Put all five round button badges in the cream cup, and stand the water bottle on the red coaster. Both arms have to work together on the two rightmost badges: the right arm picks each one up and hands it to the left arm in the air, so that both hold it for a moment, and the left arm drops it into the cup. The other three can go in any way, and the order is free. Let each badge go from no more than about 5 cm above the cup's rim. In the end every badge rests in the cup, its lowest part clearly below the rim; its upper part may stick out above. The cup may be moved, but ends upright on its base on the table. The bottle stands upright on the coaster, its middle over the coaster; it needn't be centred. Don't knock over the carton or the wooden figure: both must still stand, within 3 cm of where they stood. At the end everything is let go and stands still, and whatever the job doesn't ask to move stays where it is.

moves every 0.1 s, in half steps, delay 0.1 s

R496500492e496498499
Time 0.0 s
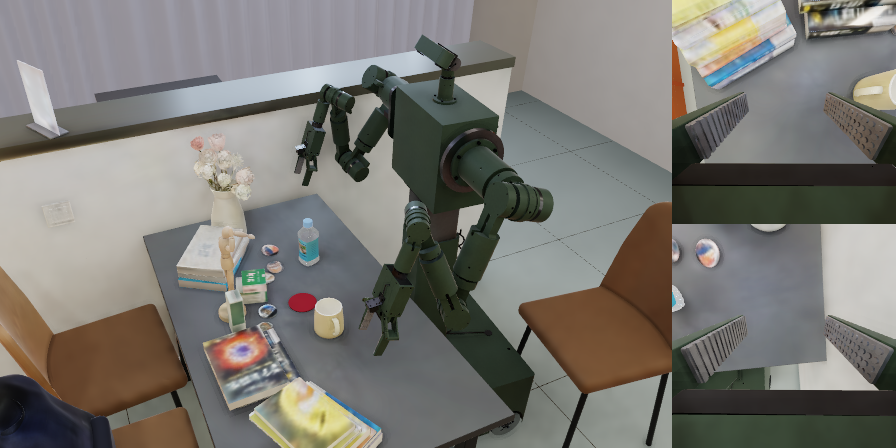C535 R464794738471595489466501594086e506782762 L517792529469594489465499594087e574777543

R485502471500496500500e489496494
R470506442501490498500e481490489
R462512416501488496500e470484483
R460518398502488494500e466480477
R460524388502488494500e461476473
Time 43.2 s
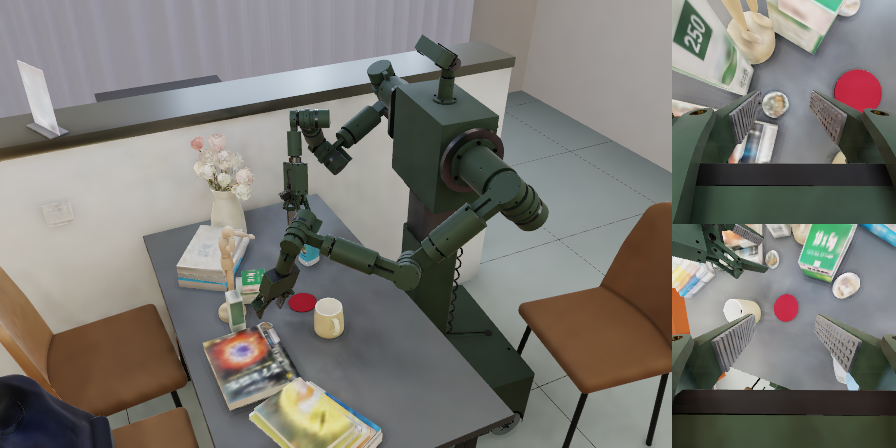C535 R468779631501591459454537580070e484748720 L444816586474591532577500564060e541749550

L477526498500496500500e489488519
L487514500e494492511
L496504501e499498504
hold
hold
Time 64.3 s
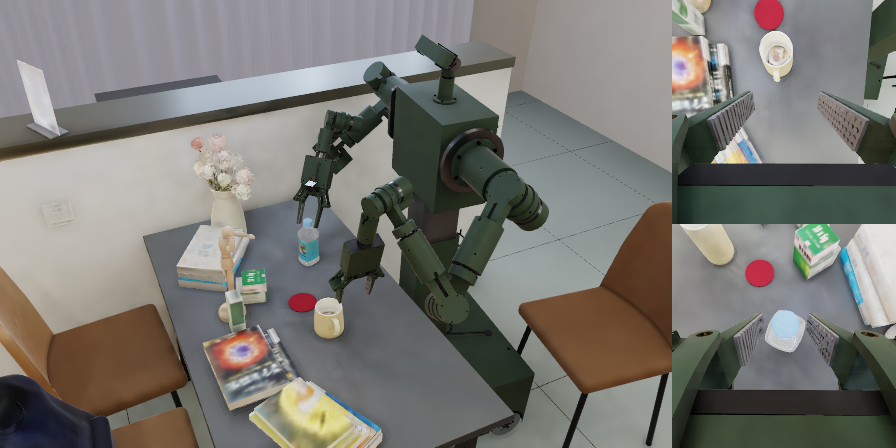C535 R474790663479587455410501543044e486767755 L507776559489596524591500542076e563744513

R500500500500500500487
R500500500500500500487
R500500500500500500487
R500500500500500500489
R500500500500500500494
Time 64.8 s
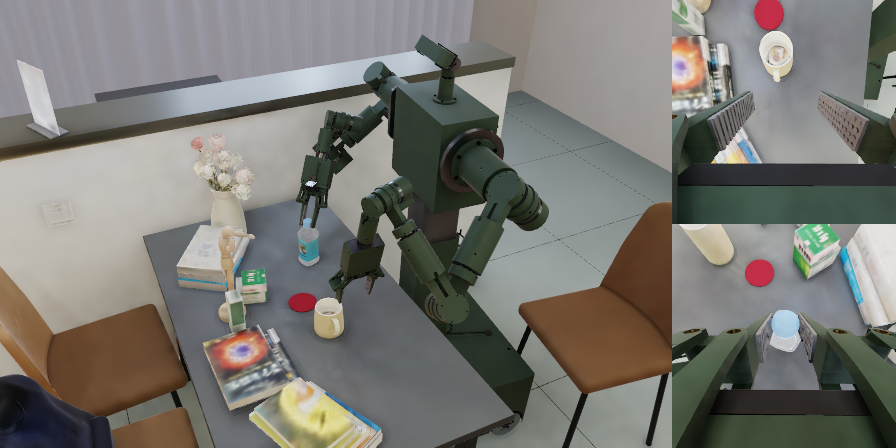C535 R474790663479587455410501543030e486767755 L507776559489596524591500542076e563744513

R500500500500500500494
R500490500500500500494
R500480500500500500504
R500466500
R500456500
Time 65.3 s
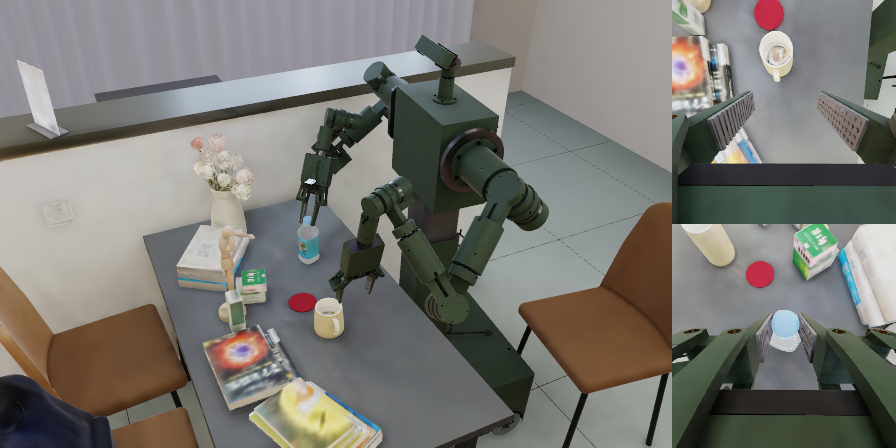C535 R474786663479587455410500543030e485765753 L507776559489596524591500542076e563744513

R499474497
R499494497
hold
hold
R499500491e500498494
R496500469e499494478
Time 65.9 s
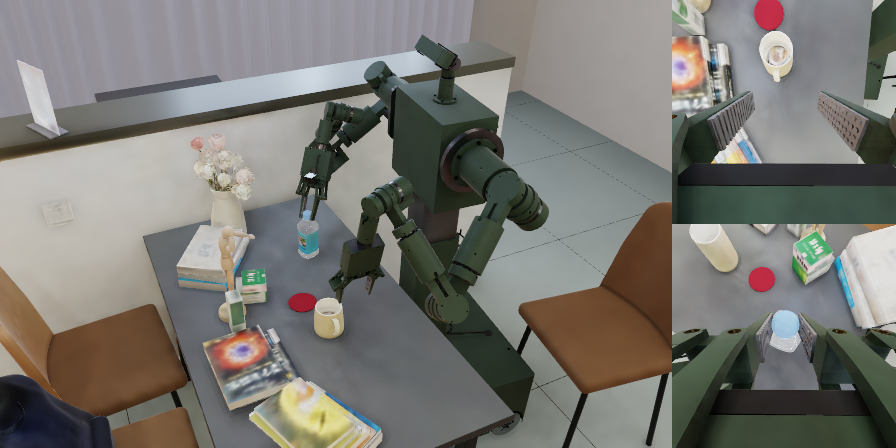C535 R474783662479587455410501543030e483762748 L507776559489596524591500542076e563744513

R493500442499500497500e500490460
R491500418e501484445
R493500402499500497500e503478433
R494502394e508474426
R493502389e513472424
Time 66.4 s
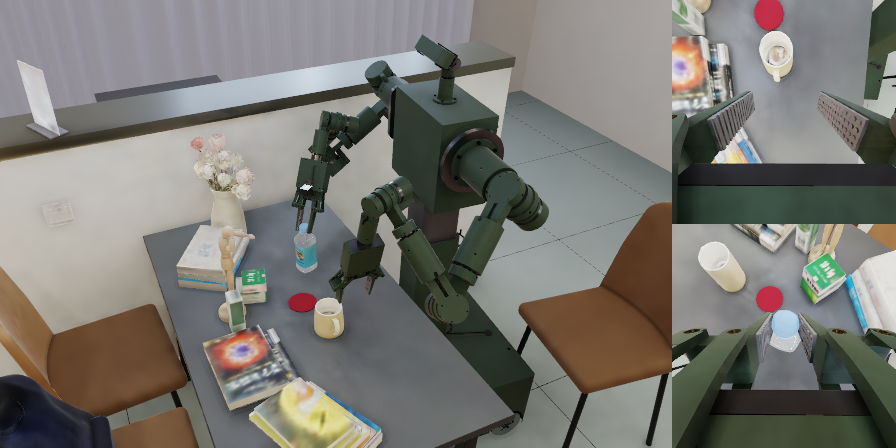C535 R471784639481587454410503543030e484758734 L507776559489596524591500542076e563744513

R496502392e515468424
R499502402e519468430
R499502415501498503500e520470439
R502502430502498505500e518472449
R501502451e516478463
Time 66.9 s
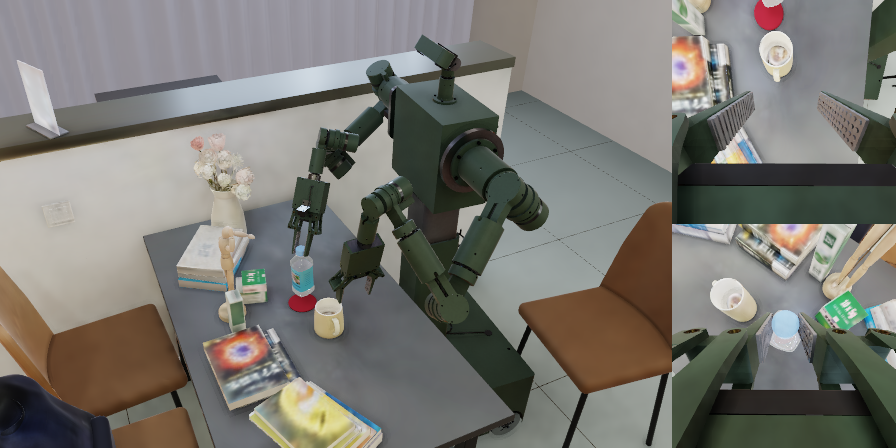C535 R471784613480587454410501543030e488750717 L507776559489596524591500542076e563744513

R499500472501498503500e509488480
R502500490e503496492
hold
hold
hold
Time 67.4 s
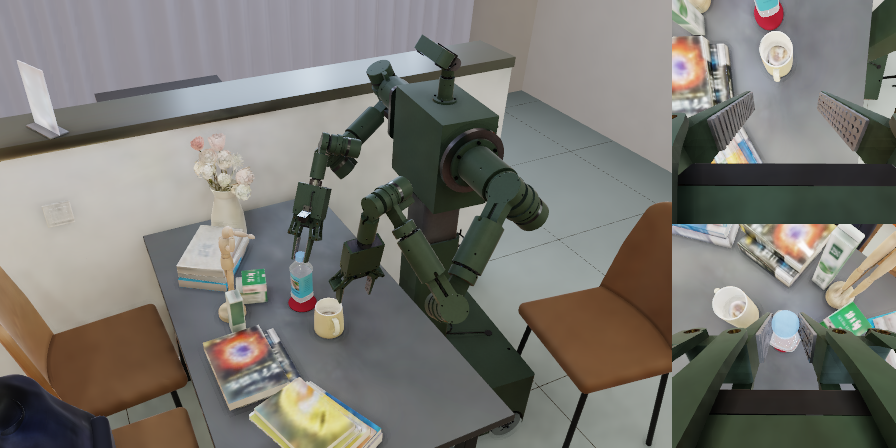C535 R471785610479587455409500542030e490748713 L507776559489596524591500542076e563744513

hold
R499512502
R497522501499502502500
R498520499
R502514501
R499508502
R500506500
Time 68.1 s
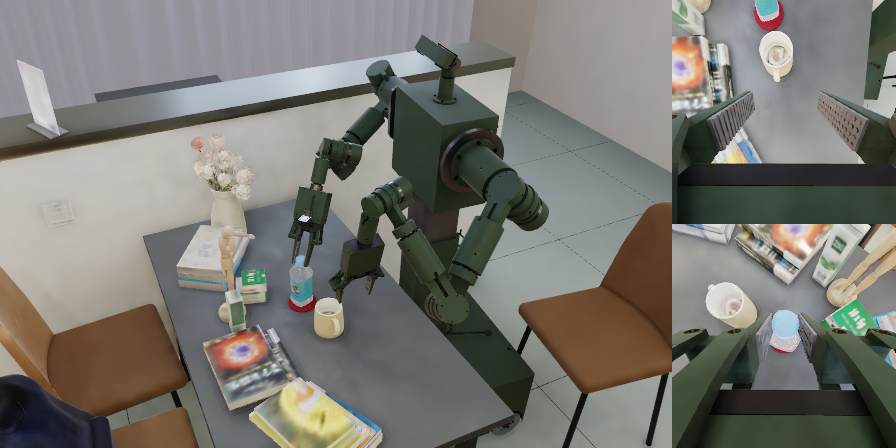C535 R471789610478586455410499543030e491750714 L507776559489596524591500542076e563744513

R500504500
R500504500
hold
hold
R500500500500500500540
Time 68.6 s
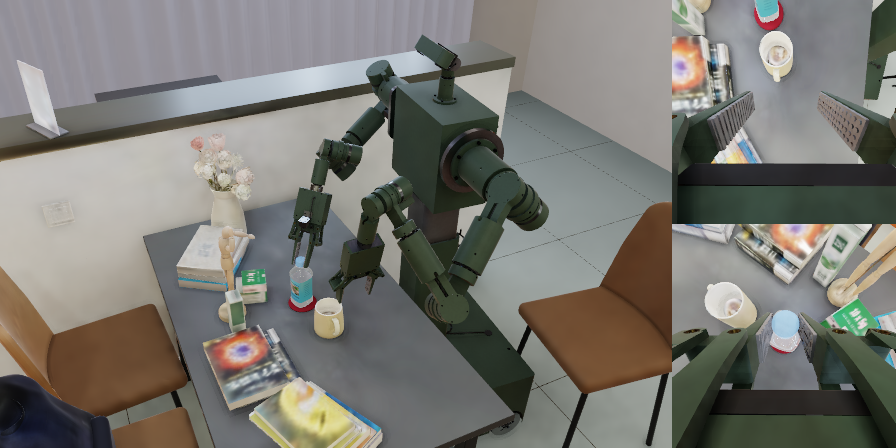C535 R471789609478586454410499543030e491750714 L507776559489596524591500542076e563744513

R500500500500500500540
R500500500500500500531
R500500500500500500512
hold
hold
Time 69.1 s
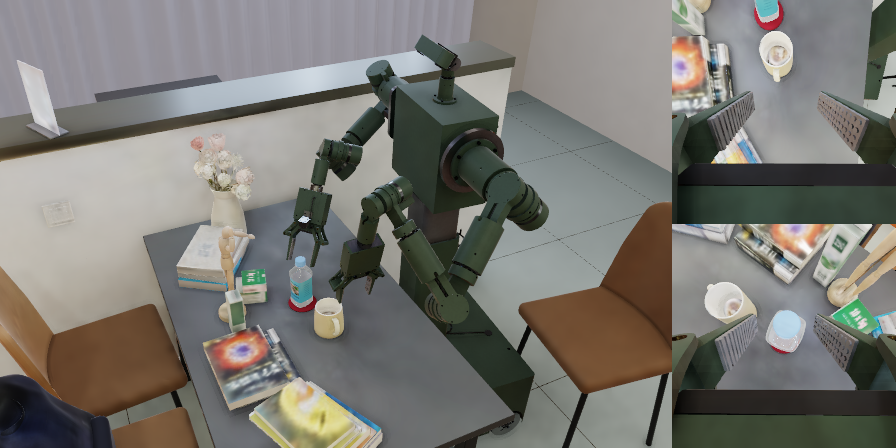C535 R471789609478586454410499543068e490751715 L507776559489596524591500542076e563744513

hold
R510478520
R519456541
R525448554
R531444567
R532444569
R533444567e511512498
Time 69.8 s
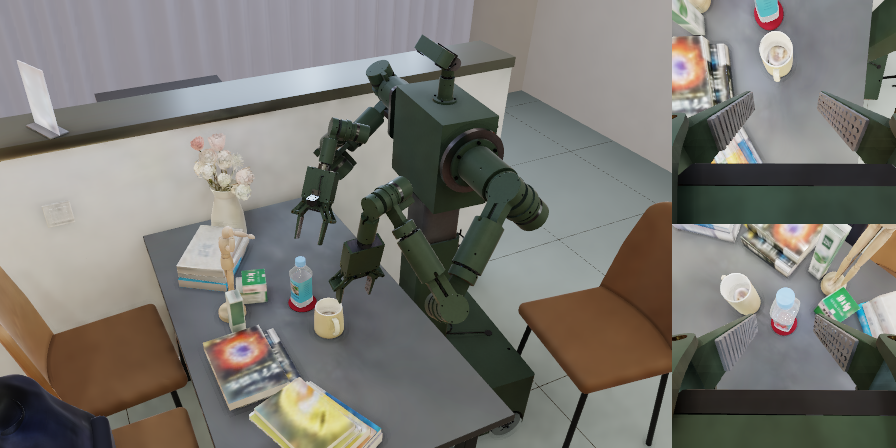C535 R478775626478586455410499543068e489752718 L507776559489596524591500542076e563744513

R519468535e513510492
R506494502
hold
hold
hold
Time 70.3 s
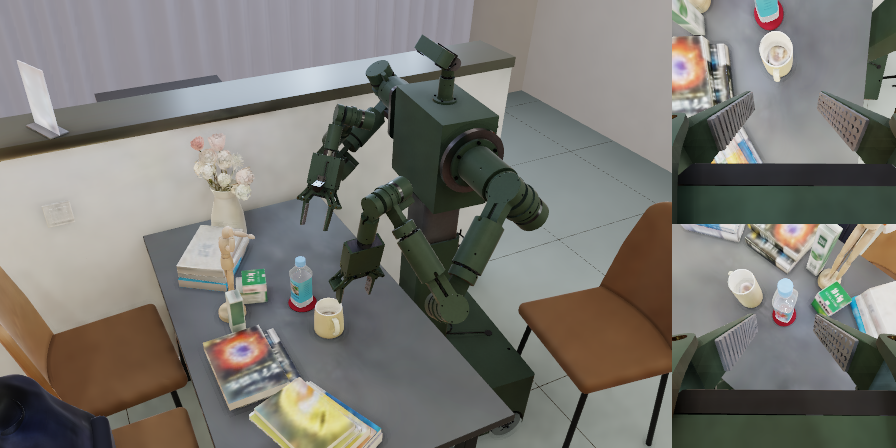C535 R480771630478586455410499543068e490753717 L507776559489596524591500542076e563744513

hold
hold
hold
hold
hold
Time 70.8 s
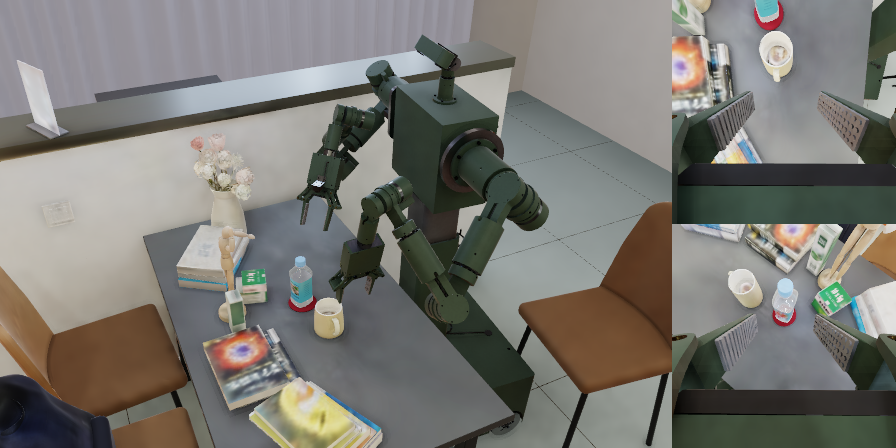C535 R480771630478586455410499543068e490753717 L507776559489596524591500542076e563744513

hold
hold
hold
hold
hold
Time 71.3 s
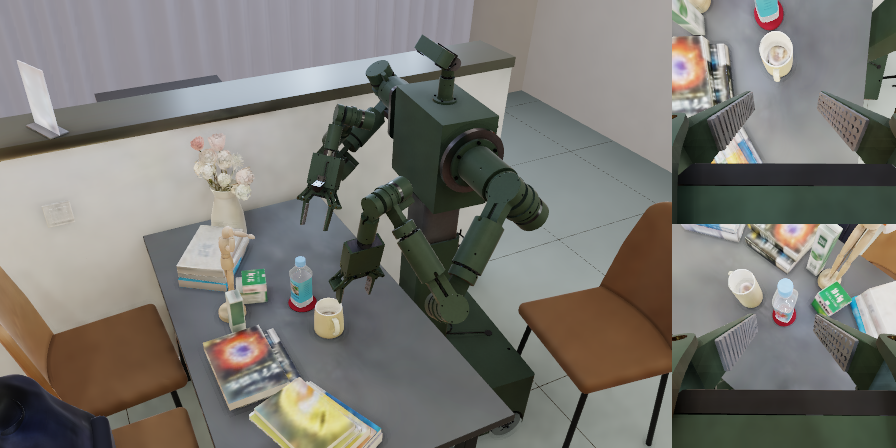C535 R480771630478586455410499543068e490753717 L507776559489596524591500542076e563744513

done
